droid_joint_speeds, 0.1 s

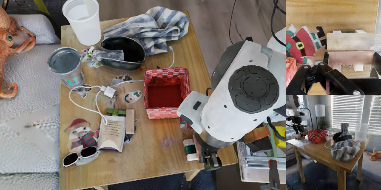R joints -88 34 129 -148 -32 122 55, 309 257 37, 0 0 -100, -17 98 0, 74. Camera 452 415 660, 3 -45 -89, -100 -5 -1

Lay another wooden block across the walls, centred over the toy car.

[-0.01, -0.01, 0.00, 0.01, 0.02, -0.01, -0.02, 0.00]
